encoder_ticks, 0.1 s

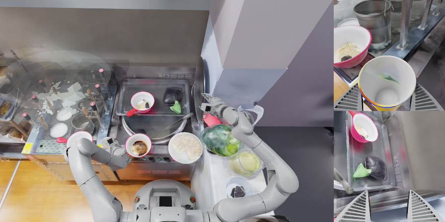R joints 21 -79 -75 -121 21 -35 41, 685 -220 432, 76 33 -57, 63 -14 76, 70. L joints -47 36 169 -128 -156 -56 48, 537 410 93, 54 48 -70, 63 -78 -5, 89. Camera -94 25 1429, 57 -2 -82, -1 -100 2
2292,1155,1190,674,2291,1646,2514,70,1508,2462,3967,595,272,1415,2596,89

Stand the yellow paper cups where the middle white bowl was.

2292,1155,1190,674,2291,1646,2514,71,1521,2461,3965,604,277,1408,2589,86
